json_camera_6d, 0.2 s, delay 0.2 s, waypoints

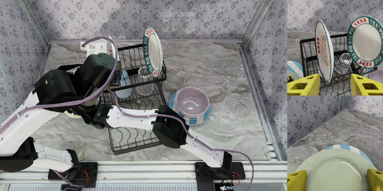R -296 -2 924, -55 -45 71, 80 -52 29, 69. L -107 -95 662, 15 -50 85, 98 -1 -18, 33. Camera 947, -1 -51 -86
{"right": {"position": [-0.296, -0.002, 0.924], "rotation": [-0.241, -0.725, -0.645, 0.801, -0.524, 0.290], "gripper": 0.069}, "left": {"position": [-0.107, -0.095, 0.662], "rotation": [-0.097, -0.864, -0.494, 0.984, -0.009, -0.178], "gripper": 0.033}}

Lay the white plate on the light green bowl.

{"right": {"position": [-0.315, -0.006, 0.974], "rotation": [-0.248, -0.724, -0.643, 0.800, -0.528, 0.286], "gripper": 0.059}, "left": {"position": [-0.097, -0.088, 0.692], "rotation": [-0.137, -0.772, -0.620, 0.975, 0.003, -0.220], "gripper": 0.038}}
